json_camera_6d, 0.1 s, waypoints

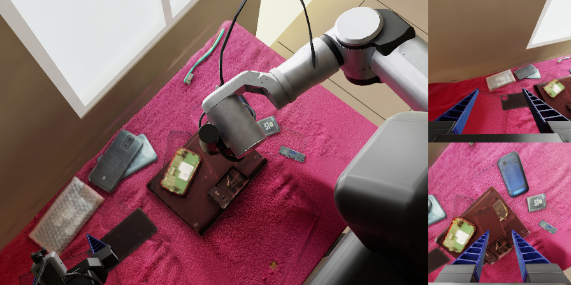R 34 11 1158, -2 11 99, 99 -16 4, 52. L -284 211 937, -46 -48 75, 83 -54 16, 103. Camera 1183, -1 -30 -95
{"right": {"position": [0.034, 0.011, 1.158], "rotation": [-0.162, -0.981, 0.109, 0.987, -0.159, 0.039], "gripper": 0.052}, "left": {"position": [-0.284, 0.211, 0.937], "rotation": [-0.324, -0.694, -0.642, 0.829, -0.535, 0.160], "gripper": 0.103}}

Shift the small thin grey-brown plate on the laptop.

{"right": {"position": [0.035, -0.015, 1.170], "rotation": [-0.430, -0.899, 0.086, 0.900, -0.418, 0.122], "gripper": 0.048}, "left": {"position": [-0.284, 0.211, 0.937], "rotation": [-0.324, -0.694, -0.642, 0.829, -0.535, 0.160], "gripper": 0.103}}
